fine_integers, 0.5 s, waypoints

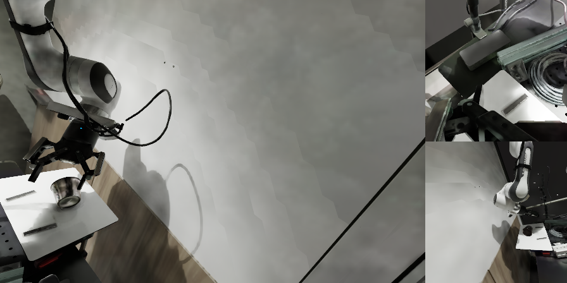R 294 -51 172, -47 -53 -70, -73 69 -3, 89. Camera 107 -449 522, 89 39 -24, 46 -78 43
29412,-5113,17226,9340,-22001,4269,8860

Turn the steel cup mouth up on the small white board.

36695,5636,14469,14128,-18128,7653,8859
